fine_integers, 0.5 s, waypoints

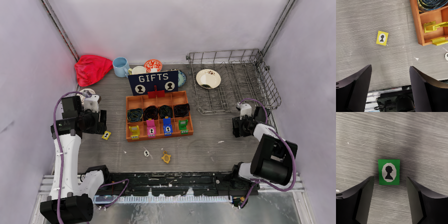R 258 -367 22, 53 12 -84, 24 -97 1, 51. L 211 319 197, 57 -9 -82, -17 -99 0, 59. Camera -167 -5 978, 50 1 -87, -1 -100 -2
25815,-36741,2223,-29327,-3617,-8715,5076,21082,31921,19677,29416,-2465,9293,5892

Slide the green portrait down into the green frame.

25909,-36522,1496,-29262,-3653,-8732,5008,21063,31918,19643,29421,-2462,9259,5868
